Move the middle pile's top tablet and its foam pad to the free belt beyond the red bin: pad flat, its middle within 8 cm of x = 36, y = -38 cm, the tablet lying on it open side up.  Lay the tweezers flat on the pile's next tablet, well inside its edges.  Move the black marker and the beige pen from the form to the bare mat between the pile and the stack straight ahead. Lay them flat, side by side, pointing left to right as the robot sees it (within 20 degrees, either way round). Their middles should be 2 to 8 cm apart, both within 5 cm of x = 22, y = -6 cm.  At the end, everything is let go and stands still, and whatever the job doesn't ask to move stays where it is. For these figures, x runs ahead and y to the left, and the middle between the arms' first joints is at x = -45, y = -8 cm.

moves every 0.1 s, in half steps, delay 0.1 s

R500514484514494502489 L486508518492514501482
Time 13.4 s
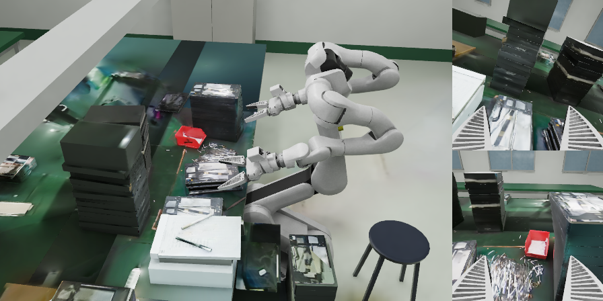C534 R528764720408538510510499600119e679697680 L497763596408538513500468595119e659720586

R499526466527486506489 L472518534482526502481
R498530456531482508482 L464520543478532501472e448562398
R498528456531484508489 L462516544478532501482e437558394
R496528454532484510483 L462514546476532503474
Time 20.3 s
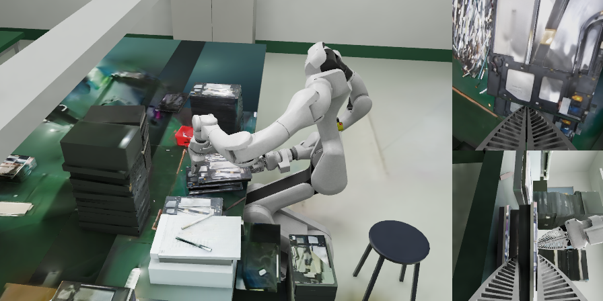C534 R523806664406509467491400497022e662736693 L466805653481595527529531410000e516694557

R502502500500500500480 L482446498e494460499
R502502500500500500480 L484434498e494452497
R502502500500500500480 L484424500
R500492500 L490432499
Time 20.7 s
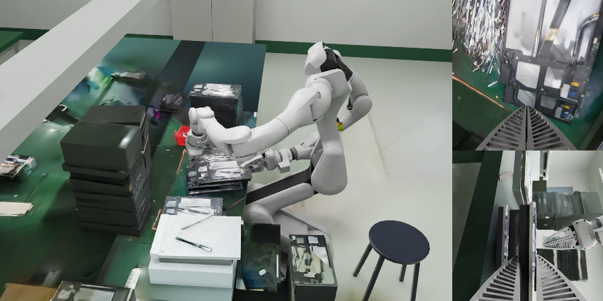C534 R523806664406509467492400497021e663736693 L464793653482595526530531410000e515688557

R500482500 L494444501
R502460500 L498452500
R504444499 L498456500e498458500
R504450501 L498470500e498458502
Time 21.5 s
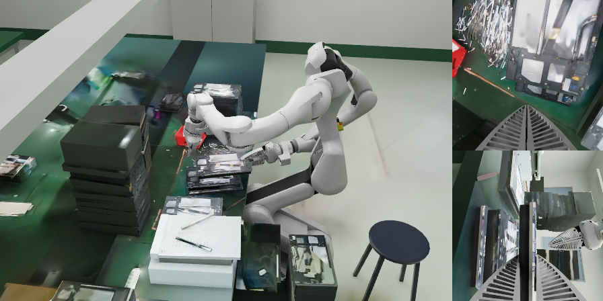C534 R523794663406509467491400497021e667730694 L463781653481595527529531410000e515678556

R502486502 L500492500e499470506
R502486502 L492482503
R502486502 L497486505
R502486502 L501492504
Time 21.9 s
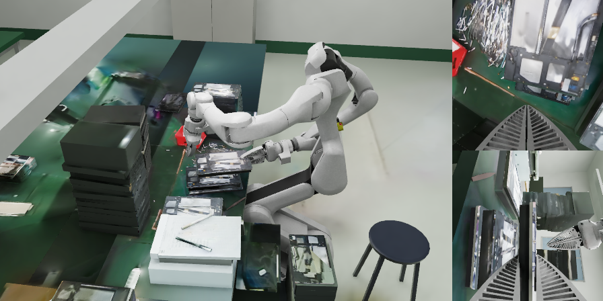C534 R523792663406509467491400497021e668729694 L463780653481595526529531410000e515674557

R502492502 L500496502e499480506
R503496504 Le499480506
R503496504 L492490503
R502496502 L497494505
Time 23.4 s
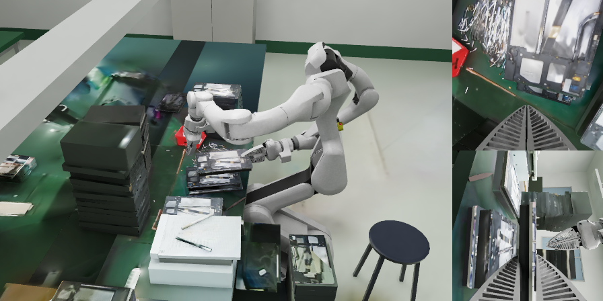C534 R523791665406509468491400498021e668729694 L463779652481595526530531410003e516672556

R460500560502516500490 L504504455498500500507
R456496563502516502490 L512510458498498498508
R452494565500516502490 L521514461495496497508
R454496565500516502490 L523516462495496497505e514490482
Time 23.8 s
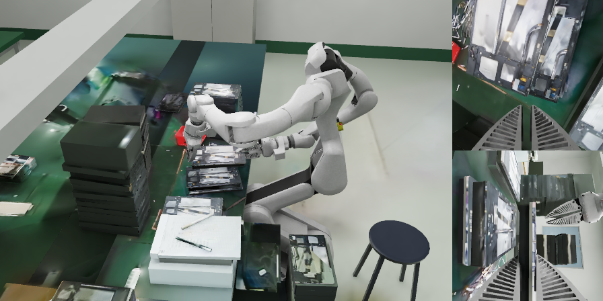C534 R515791677403509478491400499021e666731692 L465781644482595524532529410016e519672552

R454498563502518500490 L530520470495494497510e510490486
R452500565502518500490 L530512480496492499510
R452496565500516502490 L532514481496492499505
R448496560500516502490 L536520481495492497510
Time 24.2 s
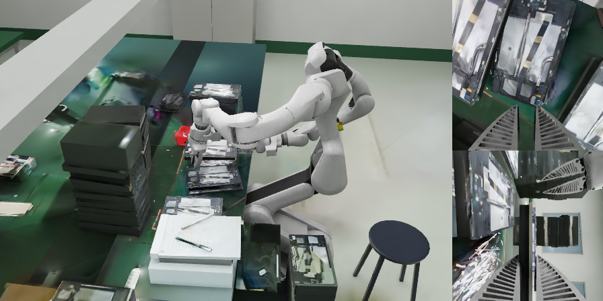C534 R507791689401509489491400499021e662735690 L471785639483596521537526411025e520671550

R443500556502516500490 L540524482494492497510
R443496556502514500490 L542524484494492497505
R441496555500514502490 L540522484495490497510e500494500
R436498551500514502490 L540524482495486495509e500492500
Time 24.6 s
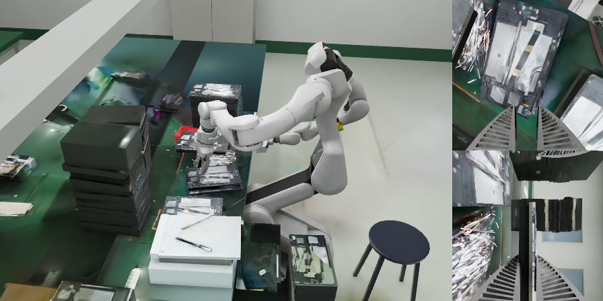C534 R497791699400509498491400500021e656741688 L480791635485598515544521413037e521672549

R436498549500512500490 L533512489497488496505
R434496545500512500490 L537514487497488496510
R431496542500512502490 L544520482497486496510
R432494538500510502490 L544520480497486494506
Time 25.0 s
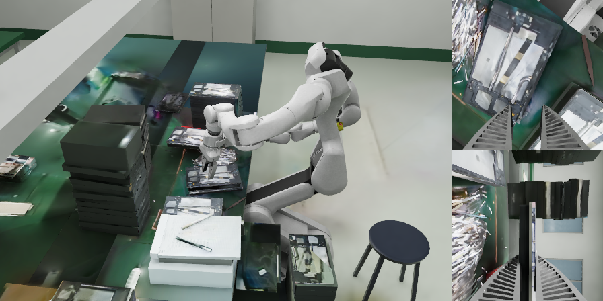C534 R485791707401510506490400501021e647747687 L486793632486598512553518417049e521672548

R430496534502510500490 L549522475497484494500e502500498
R428496536502510500490 L556526470497482492500e502500498
R428494532500512502490 L551516475495484493500
R427494528500512502490 L553520475495486493500
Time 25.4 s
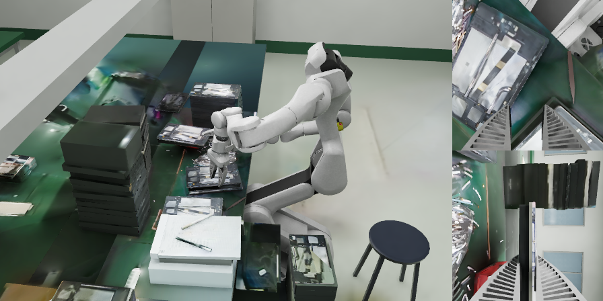C534 R472791714401510512490400501021e635753685 L496798627489599508564513424050e522674547

R425496525500512500490 L561526471495490491500
R424494523500512498490 L565526471492492489500
R424492521500512498490 L561528471492494489500
R424492519500512500490 L561532473492496489500
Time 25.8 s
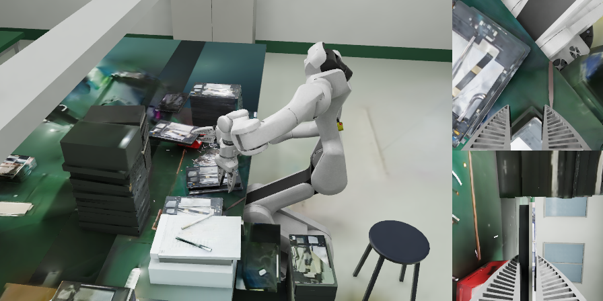C534 R459792718403512520488401502021e622757683 L507803621495600503569506428050e521676548

R424494517500512500490 L554542478493496491500e490510514
R423494513500512498490e423510500 L546548482495498493500e486514518
R421492513500514498490e422508503 L521526493
R422490519500514500490 L504506499
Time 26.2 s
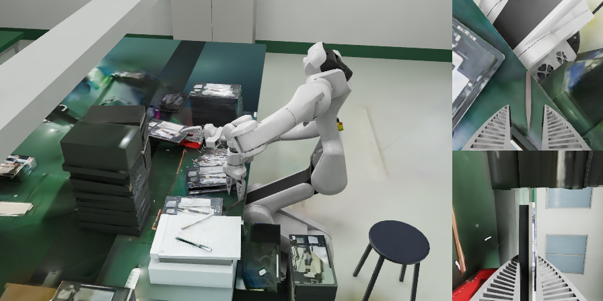C534 R445793721405514528487401504021e607758681 L515810617500600499571500429050e520679549

R422490519500514500490
R423490513500512498490
R423490515500512498490e412490504
R424490517500514500490e408486509 Le495490509
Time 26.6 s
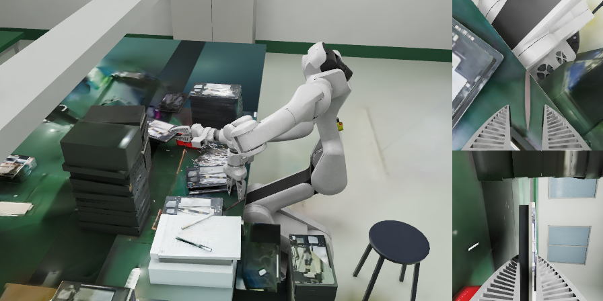C534 R431794724408516536485401506021e591757680 L516811617500600499571499429050e520678550

R426500516500512498490 Le495488509
R430508518500512498490 L492496501
R451530509500508498490
R470546502497504496490e443480512
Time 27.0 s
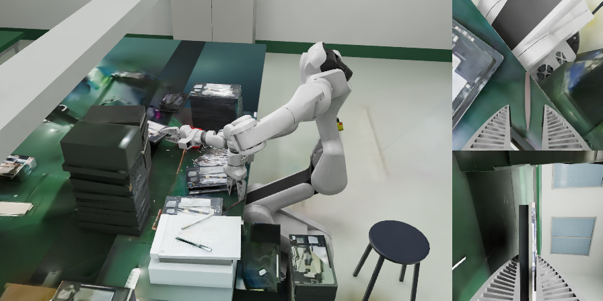C534 R419798726411518542484402508021e575753681 L516811617500600499571499429050e519677550

R484552502e460488518
R489542510503500495490
R493532507
R492524501
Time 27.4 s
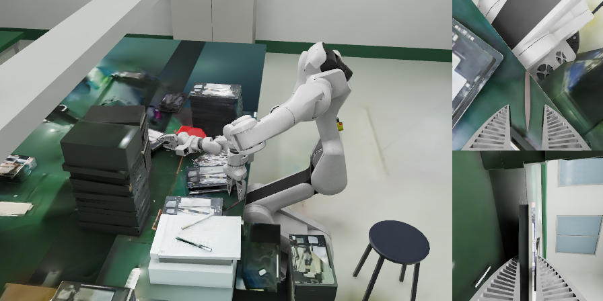C534 R418809727412520543481402508021e568750683 L516811617500600499571499429050e519677550

R494516499498500498524
R494504497498500498524
R495498497500500500520
R496498499
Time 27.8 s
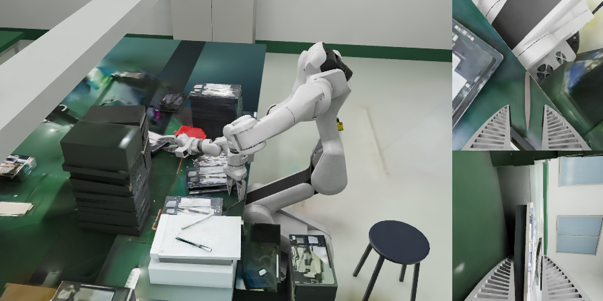C534 R417811727412521543481402509042e565749683 L516811617500600499571499429050e519677550

R496498499
R496496499
hold
R515502492497500492500
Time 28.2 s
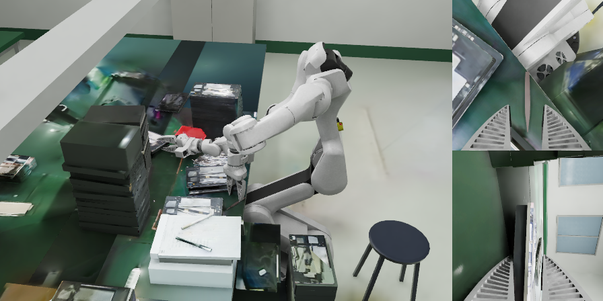C534 R417811727412521543481402509042e567750683 L516811617500600499571499429050e519677550

R532502483492500485500
R550508483491500481500
R556512484493502481500e567532515 Le495492507
R547490487496502486500e555528521 Le495492507
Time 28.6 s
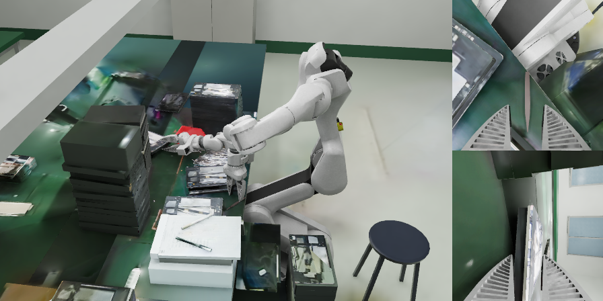C534 R423811721415534540470406515042e575754683 L516811617501600499571499430050e519677551

R538468501497502490500 L494498503
R529458502
R520460499
R516470500
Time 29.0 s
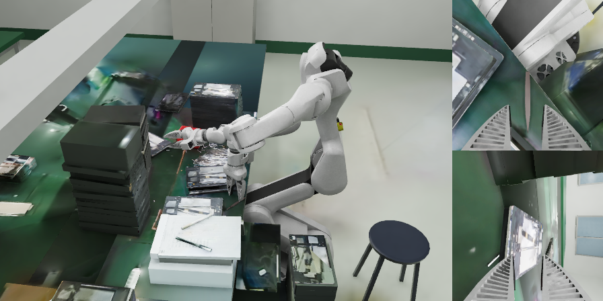C534 R428801721416538540466407517042e582757686 L516811617500600499571499429050e519676551

R512486500
R510490501
R510488499
R510488499
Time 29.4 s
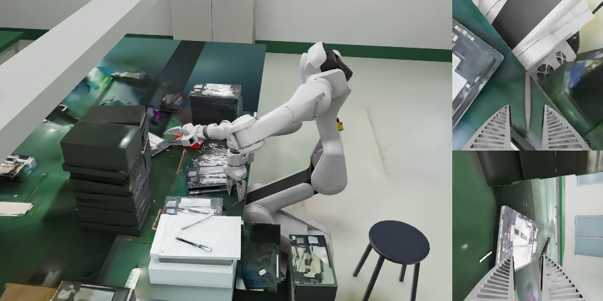C534 R428797720416538540466407517042e584758686 L516811617500600499571499429050e519676551

R510492501
R510494501
R508496499
R508496499
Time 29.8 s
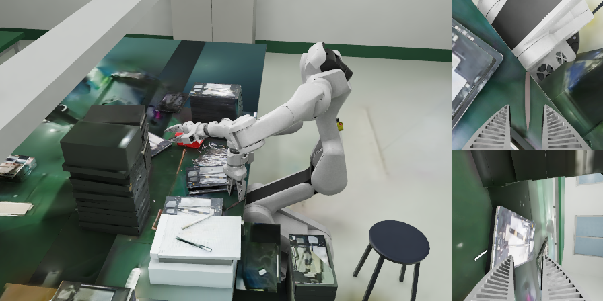C534 R429795720416538540466407517042e585758687 L516811617500600499571499429050e519676551

R508496501
R508496501
R508500499
R508504499
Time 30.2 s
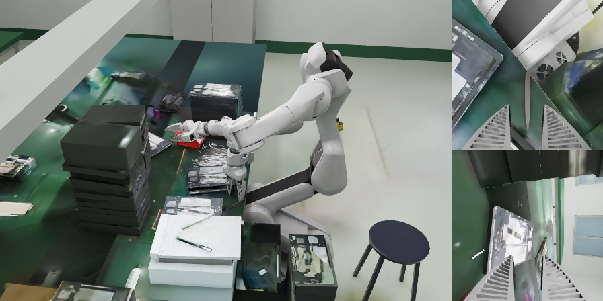C534 R429793720416538540466407517042e585758687 L516811617500600499571499429050e519676551

R508508501
R506508501
R506506501
R506506501
R504506499
R502504500
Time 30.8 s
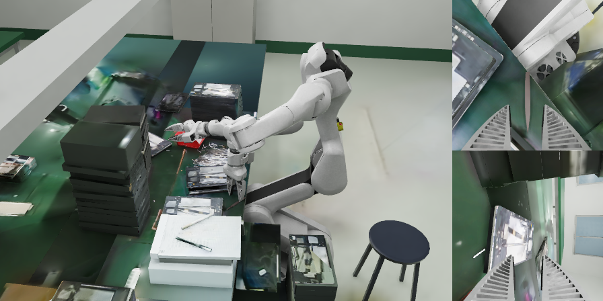C534 R430793720417538540466407517042e585758687 L516811617500600499571499429050e519676551

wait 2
L502504500500500500493
L502510500500500500493
L502512498
L502512498500500500493
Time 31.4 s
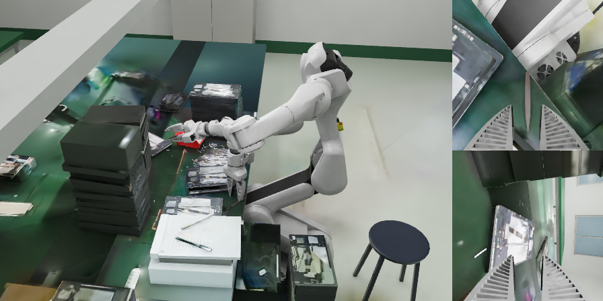C534 R430794720417538540466408517042e585758687 L516812617500600499571499430043e518677552

L500512500500500500493
L500512500
L502512500500500500496
L502512500
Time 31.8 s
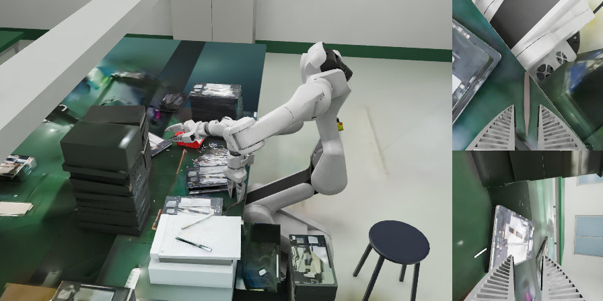C534 R430794720417538540466408517042e585758687 L516814617500600499571499430033e518678552

L500512500
L500512500
L500512500
L502512500
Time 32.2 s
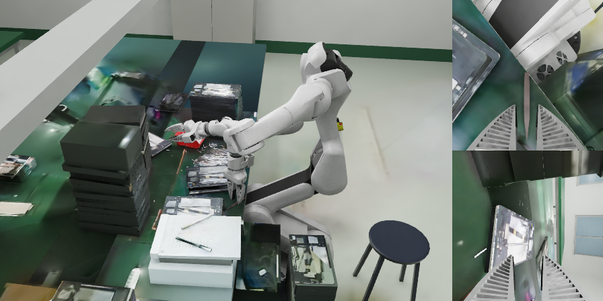C534 R430794720417538540466408517042e585758687 L516816617500600499571499430031e518679552

L500512500
L500512500
L500512500
L502510500
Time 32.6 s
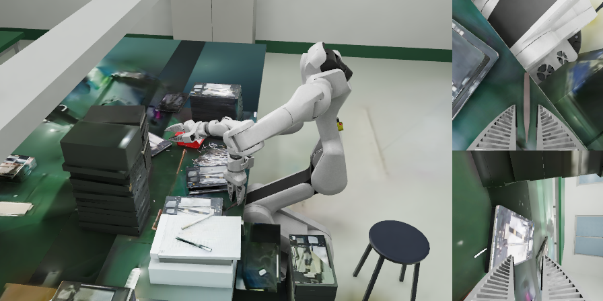C534 R430794720417538540466408517042e585758687 L516818617500600499571499430031e517680553

L502508500
L500506502
L500504502
L500504502
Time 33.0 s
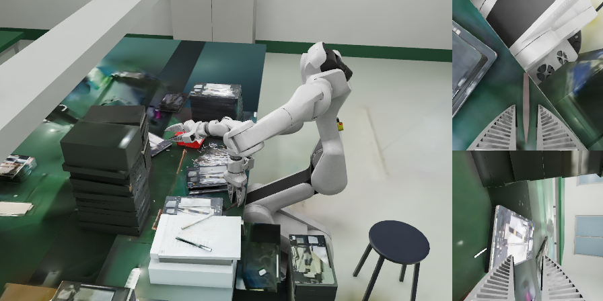C534 R430794720417538540466408517042e585758687 L516819617501600499571499430031e517681553

hold
L498504500
L500500500
hold
L500496500
L500494498
L500496500
L502500500500500500470
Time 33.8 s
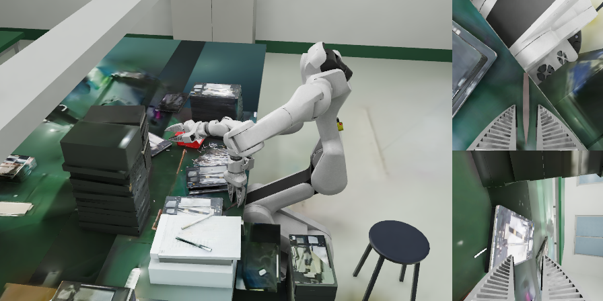C534 R430794720417538540466408517042e585758687 L516819617500600499571499430030e517681553

L502500500500500500470
L502500500500500500491
L502500500500500500493
L502500500500500500493
